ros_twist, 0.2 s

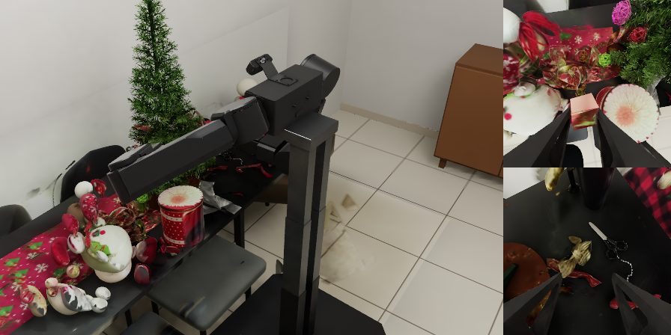R 595 -203 865, 52 -18 -83, -42 -91 -6, 76. L 449 333 1036, 46 -6 -89, -14 -99 0, 37. Base. Camera -719 1190 2069, 52 -64 -56, -78 -63 0

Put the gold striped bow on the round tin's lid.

right_twist: {linear: {x: 0.062, y: 0.084, z: -0.066}, angular: {x: 0.11, y: 0.09, z: -0.27}}
right_gripper: {position: 0.077}
left_twist: {linear: {x: 0.000, y: 0.000, z: 0.000}, angular: {x: 0.00, y: 0.00, z: 0.00}}
left_gripper: {position: 0.032}
cmd_vel: {linear: {x: 0.000, y: 0.000}, angular: {z: 0.01}}
